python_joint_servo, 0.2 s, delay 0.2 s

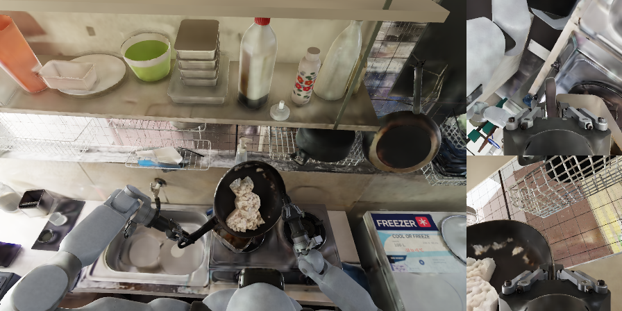R joints -55 32 -3 126 58 24 18, 516 -145 363, 88 33 34, 43 -86 -27, 9. L joints 59 41 -15 -109 88 -23 -76, 294 223 340, -12 -72 -68, 79 35 -51, 21. Camera -84 54 1257, 67 2 -74, 5 -100 1
right.servo_j([-0.955, 0.552, -0.054, 2.205, 1.020, 0.424, 0.309])
right.gripper.move(0.009)
left.servo_j([1.038, 0.708, -0.257, -1.910, 1.528, -0.406, -1.335])
left.gripper.move(0.021)

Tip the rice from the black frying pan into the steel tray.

right.servo_j([-0.846, 0.678, -0.102, 2.045, 0.891, 0.521, 0.150])
right.gripper.move(0.000)
left.servo_j([0.839, 0.639, -0.040, -2.010, 1.570, -0.236, -1.152])
left.gripper.move(0.000)
